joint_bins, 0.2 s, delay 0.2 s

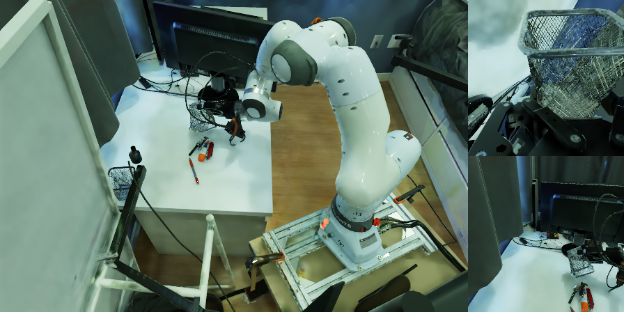R joints 16 41 -6 -117 138 121 -104, 662 241 129, 66 69 -28, -23 55 81, 77. Camera -237 499 1038, 54 -25 -80, -41 -91 0

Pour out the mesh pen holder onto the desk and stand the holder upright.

128 129 126 130 126 125 120 106
